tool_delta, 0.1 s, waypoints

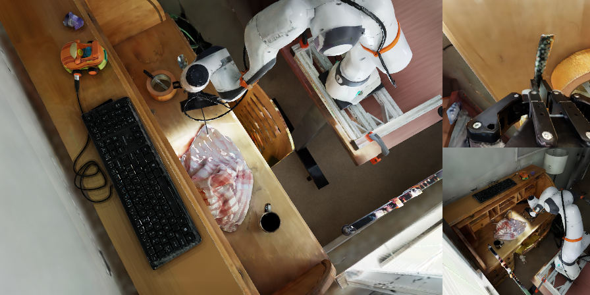R -115 1270 642, -16 91 38, -97 -7 -24, 11. Camera 1335, 1 96 29, 100 -1 0

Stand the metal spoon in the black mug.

R498501477500499500489
